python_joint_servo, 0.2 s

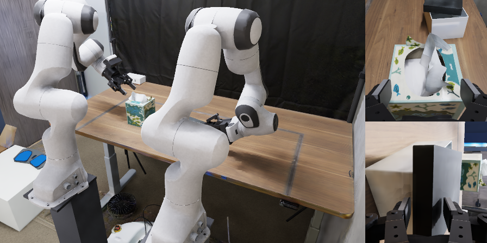R joints -5 22 -7 -137 79 108 67, 458 -140 93, 13 91 -40, 7 39 92, 37. L joints 12 26 17 -110 -53 94 98, 534 320 172, -1 -82 -57, -100 1 1, 74. Camera -606 -544 764, 79 38 -48, 44 -90 0
right.servo_j([-0.079, 0.383, -0.131, -2.399, 1.381, 1.884, 1.178])
right.gripper.move(0.037)
left.servo_j([0.209, 0.460, 0.293, -1.912, -0.924, 1.633, 1.719])
left.gripper.move(0.074)

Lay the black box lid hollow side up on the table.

right.servo_j([-0.069, 0.381, -0.128, -2.406, 1.410, 1.909, 1.163])
right.gripper.move(0.000)
